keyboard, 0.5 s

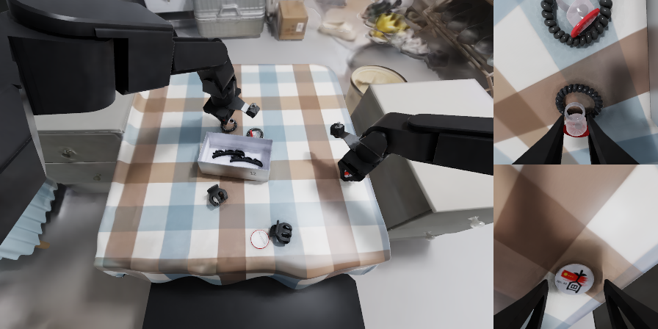R 286 523 277, -1 100 0, 77 1 64, 59. L -60 512 452, 3 99 11, -44 11 -89, 24. Base. Camera 545, 0 87 49, 100 0 0

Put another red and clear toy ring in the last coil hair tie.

R> d1 f10 L> f9 x14
